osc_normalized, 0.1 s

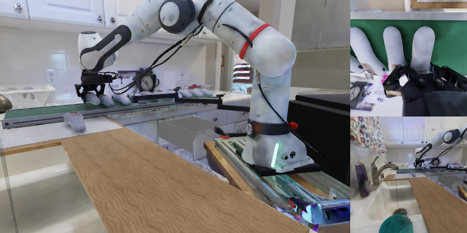R 657 -538 77, 13 -38 -92, 89 45 -6, 61. Camera 400 591 237, -16 -96 -22, -99 17 0

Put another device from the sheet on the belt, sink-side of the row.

[0.000, 0.000, 0.000, 0.000, 0.000, 0.000, -0.72]
